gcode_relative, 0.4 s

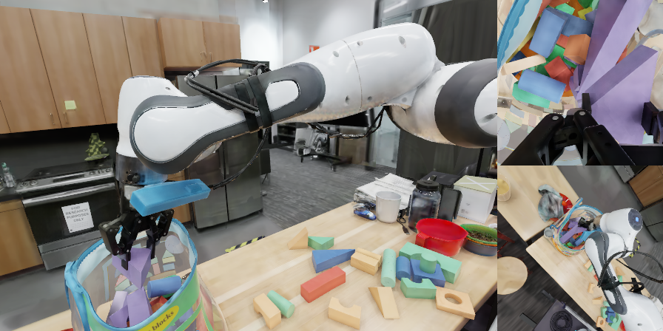R 528 590 290, 6 21 -98, -32 93 18, 48. Camera 59 635 585, 79 -55 -28, -59 -81 -7

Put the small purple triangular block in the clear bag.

G91 G1 X2.2 Y4.9 Z-25.4 A-0.2 B0.0 C0.3 S8.0
